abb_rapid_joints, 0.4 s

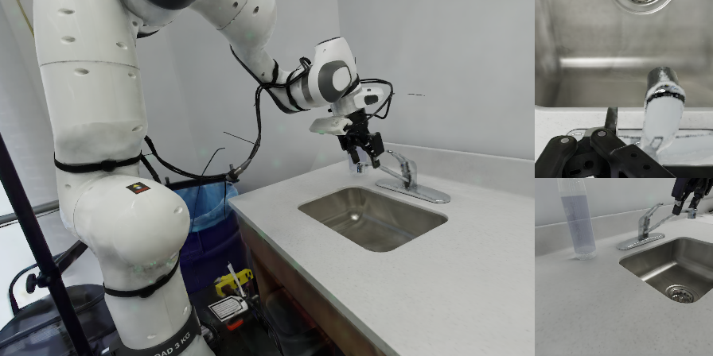R joints 21 8 -9 -121 -6 144 20, 617 121 139, 25 -2 -97, 6 100 -1, 75. Camera 32 -435 396, 41 86 -31, 86 -48 -17
MoveAbsJ [20.6,8.5,-8.8,-120.9,-5.6,144.3,19.6], vmax, fine, tool0;
g_MoveTo 74.8;

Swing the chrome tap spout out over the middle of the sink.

MoveAbsJ [21.2,1.2,-8.7,-120.3,-6.4,137.0,20.1], vmax, fine, tool0;
g_MoveTo 88.0;
